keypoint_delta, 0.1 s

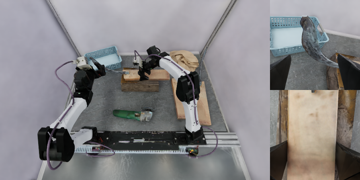R 18 738 547, -72 69 4, 2 -4 100, 81. L -264 597 509, 2 6 100, 97 -26 0, 86. Camera 855, -3 87 49, 100 3 0

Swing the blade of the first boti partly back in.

R503507492508503531506513450 L496490506493488500502486500
